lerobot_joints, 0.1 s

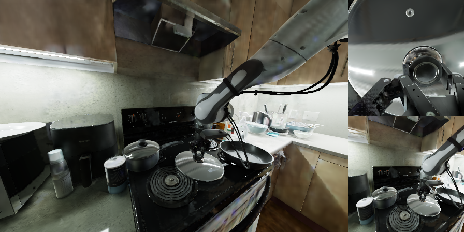R joints 8 18 2 -120 4 139 11, 571 114 41, -1 6 -100, 5 100 6, 47. Camera 164 464 377, 89 -42 -20, -42 -91 2
{"j1.pos": 8.3, "j2.pos": 17.7, "j3.pos": 2.0, "j4.pos": -120.3, "j5.pos": 3.7, "j6.pos": 138.8, "j7.pos": 11.3, "grip.pos": 53}

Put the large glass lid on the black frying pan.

{"j1.pos": 8.5, "j2.pos": 17.6, "j3.pos": 2.0, "j4.pos": -120.5, "j5.pos": 3.4, "j6.pos": 138.5, "j7.pos": 11.7, "grip.pos": 7}
